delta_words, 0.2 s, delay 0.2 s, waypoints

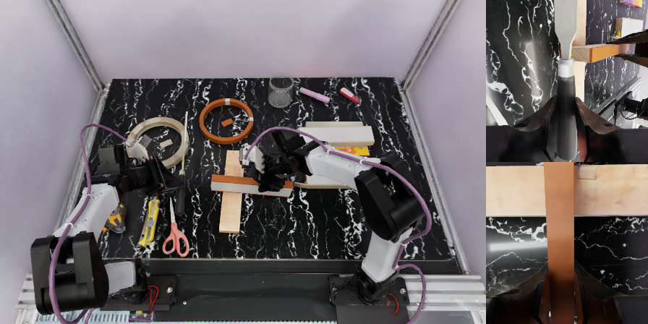R 37 894 465, -68 73 3, 6 1 100, 22. L -198 833 441, 66 57 50, 67 -74 -4, 19. Camera 949, -1 85 52, 100 2 0

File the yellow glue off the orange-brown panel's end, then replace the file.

R left 1 tipaway 0 close 22 L right 29 up 30 near 13 tipaway 4 cw 7 tipright 10 close 19
